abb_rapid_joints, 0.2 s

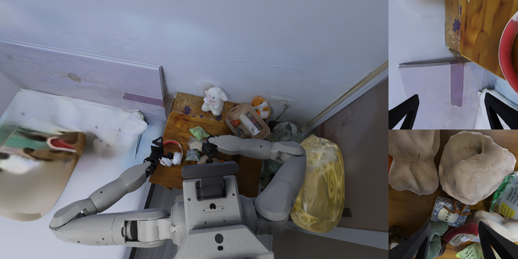R joints -51 -44 85 114 37 6 81, 395 -64 88, 1 0 -100, 19 98 0, 58. L joints 10 77 -54 -127 -25 31 -3, 462 243 182, 85 -30 -43, -41 13 -90, 79. Camera 38 54 1375, 38 -2 -92, -10 -100 -2
T_ROB_R: MoveAbsJ [-51.2,-43.6,85.4,114.5,36.8,6.1,81.2], vmax, fine, tool0;
T_ROB_R: g_MoveTo 57.7;
T_ROB_L: MoveAbsJ [10.0,76.8,-53.8,-127.1,-24.5,30.6,-2.6], vmax, fine, tool0;
T_ROB_L: g_MoveTo 79.3;

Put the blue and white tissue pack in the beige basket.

T_ROB_R: MoveAbsJ [-51.2,-43.5,85.4,114.2,36.5,6.1,81.3], vmax, fine, tool0;
T_ROB_R: g_MoveTo 61.9;
T_ROB_L: g_MoveTo 80.4;
